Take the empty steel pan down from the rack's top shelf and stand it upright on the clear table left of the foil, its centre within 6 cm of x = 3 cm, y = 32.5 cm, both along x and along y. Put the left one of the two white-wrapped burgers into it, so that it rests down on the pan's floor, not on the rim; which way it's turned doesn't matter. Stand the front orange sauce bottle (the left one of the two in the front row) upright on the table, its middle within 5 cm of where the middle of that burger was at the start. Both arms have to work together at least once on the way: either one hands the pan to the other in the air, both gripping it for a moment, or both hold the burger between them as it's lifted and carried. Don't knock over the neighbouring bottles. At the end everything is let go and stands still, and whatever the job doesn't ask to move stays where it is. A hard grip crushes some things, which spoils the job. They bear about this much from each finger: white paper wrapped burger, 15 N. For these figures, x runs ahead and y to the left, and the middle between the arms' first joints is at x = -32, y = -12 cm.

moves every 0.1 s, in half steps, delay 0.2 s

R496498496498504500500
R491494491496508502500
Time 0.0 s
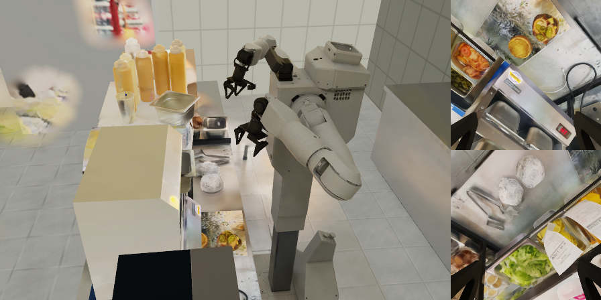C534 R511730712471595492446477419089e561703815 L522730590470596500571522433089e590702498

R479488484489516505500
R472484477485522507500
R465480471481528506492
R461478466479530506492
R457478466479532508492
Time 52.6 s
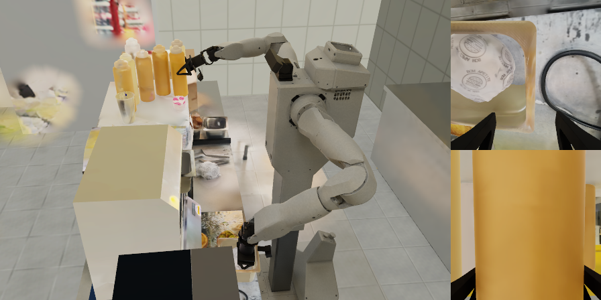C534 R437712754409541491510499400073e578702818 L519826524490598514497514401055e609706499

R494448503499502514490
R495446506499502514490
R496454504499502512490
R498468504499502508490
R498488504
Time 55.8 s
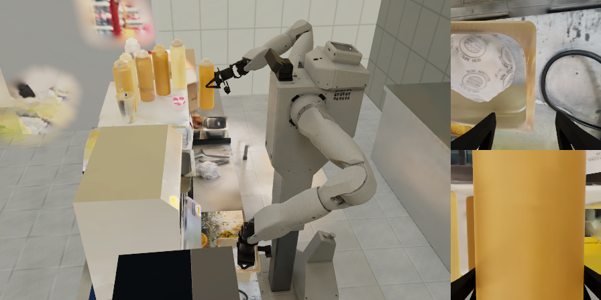C534 R475726739408534482520501402073e610683812 L519826524490598514497514401055e609706499

R510560461496494496490
R512556457496492496490
R512558453498492498490e449512511
R515570449498490496490e439518512
R514564457499492494490
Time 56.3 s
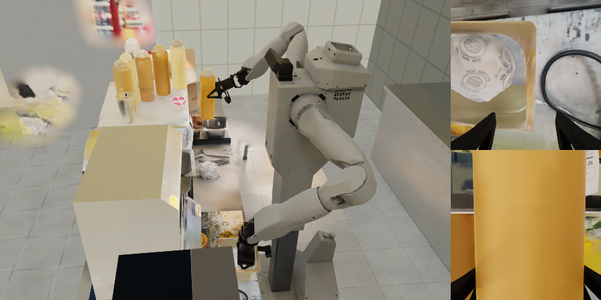C534 R476739731408533478524501403073e600687815 L519826524490598514497514401055e609706499

R514562455498492496490
R515560451498492498490
R517570447496490498490
R516558453496490496490
R516556453498490496490
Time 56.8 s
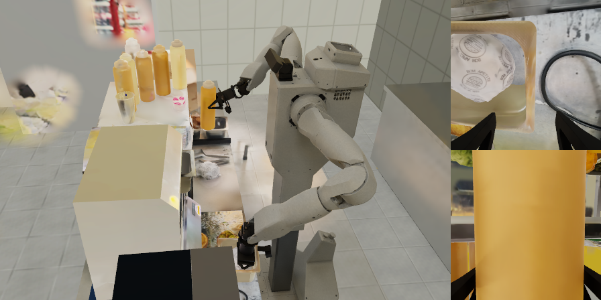C534 R478751723409534474528501404073e590694817 L519826524490598514497514401055e609706499

R517556451500492498490
R519570448498492496490
R521558450497490494490
R521550446496488496490
R519552448498490500490
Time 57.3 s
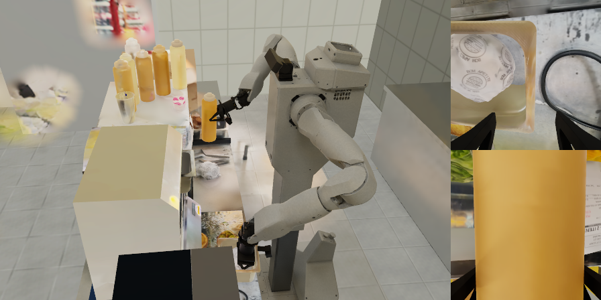C534 R479765714412535469533500406073e579706818 L519826524490598514497514401055e609706499

R519566448498492498490
R525558450497490494490
R525550446498488496490
R523550444500488500490
R521564446500490498490
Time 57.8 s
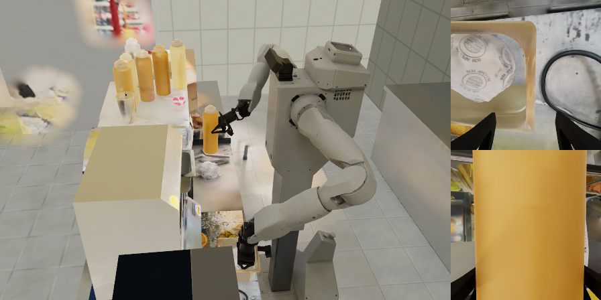C534 R481776706414535463539501408073e571719817 L519826524490598514497514401055e609706499

R525554450497490494490
R525550450496490496490
R519550452498490500490
R516566453498492500490
R522552456496492496490e494560483
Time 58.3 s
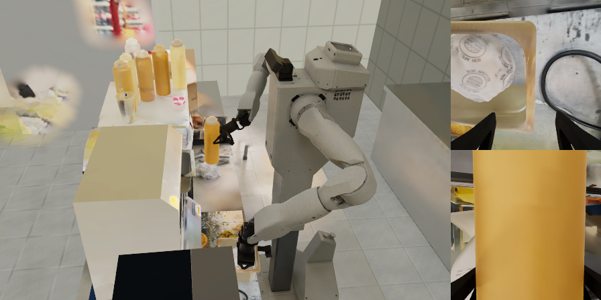C534 R481789698415534460543502410073e566731814 L519826524490598514497514401055e609706499

R522550456496492496490e498558482
R518556455496490498490
R520578460498492496490
R523560464499494494490
R521542464496494498490
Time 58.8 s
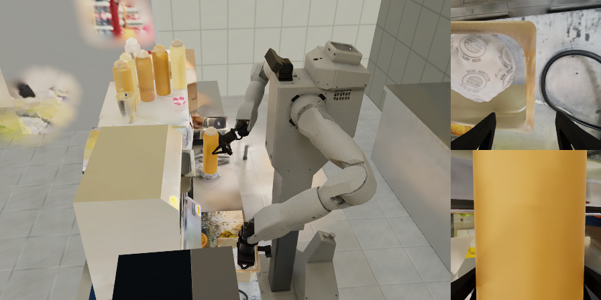C534 R481807693417536457546502411073e563744810 L519826524490598514497514401055e609706499

R515532465496492502490
R515538473496494500490
R521540474496496496490
R523526472496494498490
R521514472496494500490
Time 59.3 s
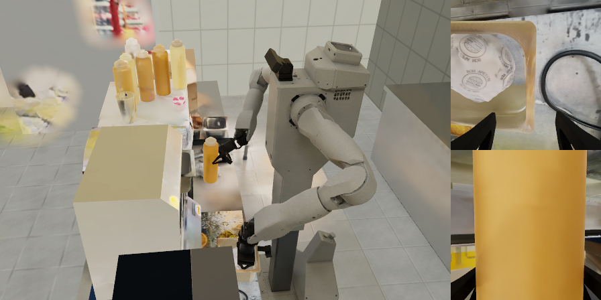C534 R481817691417536456547502412073e562751807 L519826524490598514497514401055e609706499

R518508476496496500490
R520510478
R522510478
R522510478496496498490
R520508478496496498490e490504495
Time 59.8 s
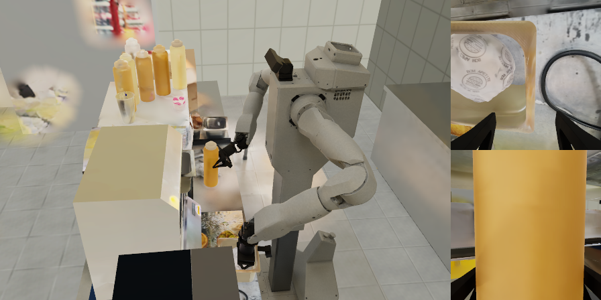C534 R481821690418536456548502412074e561754805 L519826524490598514497514401055e609706499

R520504478496496500490e488502495
R516498477
R508488479
R510488479
R514490479
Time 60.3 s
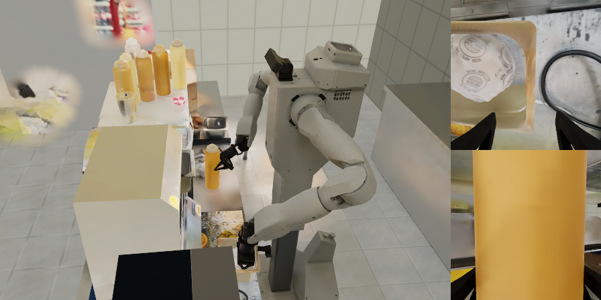C534 R482824690418536456548501412074e560754804 L519826524490598514497514401055e609706499

R516490477
R516490477
R514492481
R511496489
R506500497
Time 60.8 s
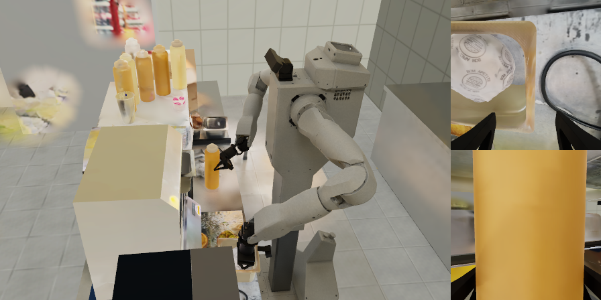C534 R483823688418535454549500413074e560755804 L519826524490598514497514401055e609706499

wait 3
R502508500
R502514500
R500524500
R500532500
R500530500
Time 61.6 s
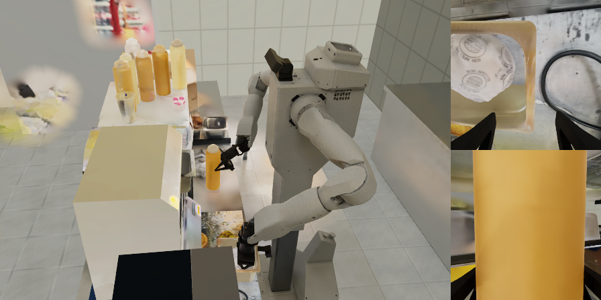C534 R483825687418535454549500413074e560756804 L519826524490598514497514401055e609706499

R500526498
R500516498
R498510500e486496497
R500510502500500498518e486494499
R498510502502498496518
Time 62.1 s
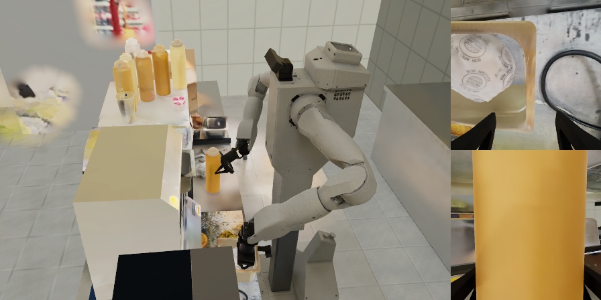C534 R483828687418533453549500413075e559758802 L519826524490598514497514401055e609706499

R497512506502500496513
R509534513507502491500
R513538515507502491500
R509524511505502494500
R504510504
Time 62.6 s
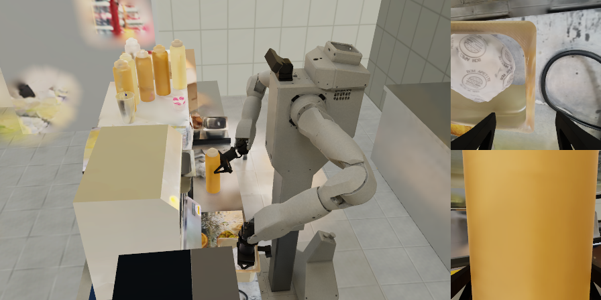C534 R482827686418532452550500414089e557757802 L519826524490598514497514401055e609706499

R504504504
R503502506
R516494518
R528488525
R547470536
R558456542
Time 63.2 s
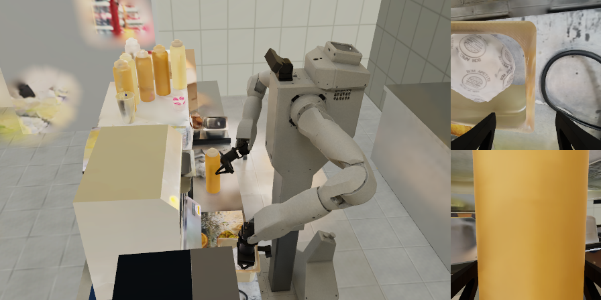C534 R486826689418533453550499413089e560753805 L519826524490598514497514401055e609706499

R562436542
R560428544
R543442532
R526462523
R511486511
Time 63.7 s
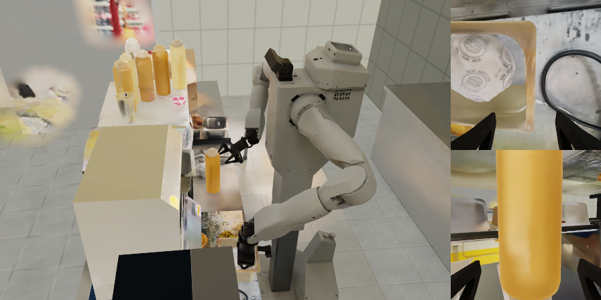C534 R499812696419534453550500413089e567741811 L519826524490598514497514401055e609706499

R506496505
hold
hold
hold
hold
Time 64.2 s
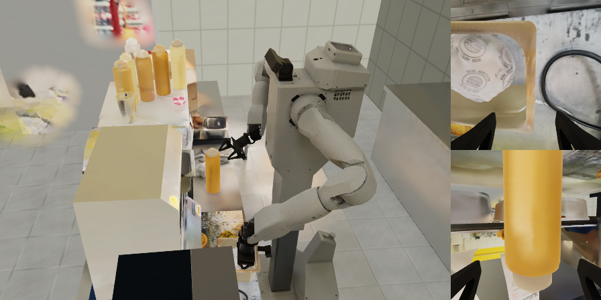C534 R500811698418534453550500413089e569737813 L519826524490598514497514401055e609706499

hold
hold
hold
hold
hold
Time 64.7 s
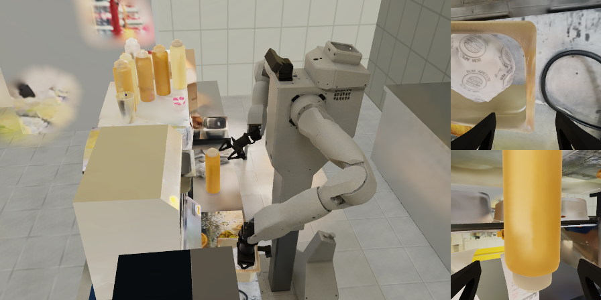C534 R500811698418534453550500413089e569737813 L519826524490598514497514401055e609706499

hold
hold
hold
hold
hold
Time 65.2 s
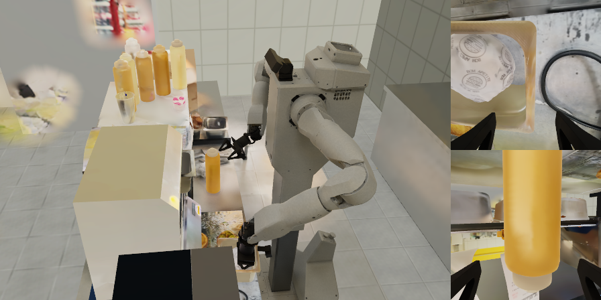C534 R500811698418534453550500413089e569737813 L519826524490598514497514401055e609706499

done
